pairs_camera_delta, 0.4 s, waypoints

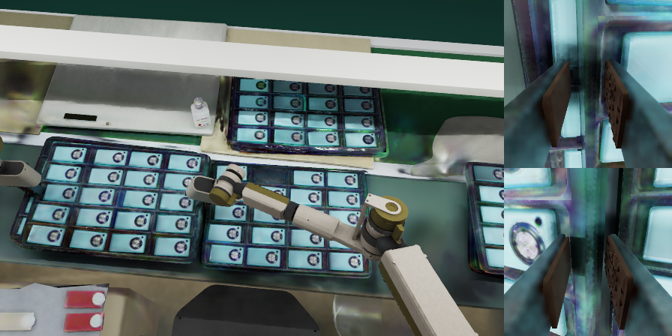R -157 112 1247, -39 33 86, 92 24 32, 24. L -696 71 1257, 11 43 90, 99 3 -13, 23. Camera 1261, 1 -43 -90

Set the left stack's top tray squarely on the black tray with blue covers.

R: position x=-3 y=+3 z=+7 rotation rx=-0.1 ry=+0.0 rz=+0.0 grip=-1 | L: position x=+1 y=+4 z=+7 rotation rx=-0.1 ry=-0.3 rz=-0.1 grip=+1
